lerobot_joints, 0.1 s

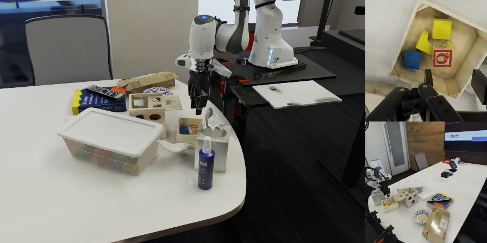R joints 34 30 -2 -139 -10 171 36, 402 266 143, 4 -1 -100, -10 100 -2, 49. Camera 746 1370 786, -22 -83 -52, -97 25 1
{"j1.pos": 34.3, "j2.pos": 30.2, "j3.pos": -1.6, "j4.pos": -138.9, "j5.pos": -10.0, "j6.pos": 170.8, "j7.pos": 35.8, "grip.pos": 55}

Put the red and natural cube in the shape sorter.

{"j1.pos": 34.8, "j2.pos": 33.3, "j3.pos": -2.5, "j4.pos": -138.0, "j5.pos": -10.6, "j6.pos": 173.5, "j7.pos": 35.6, "grip.pos": 55}
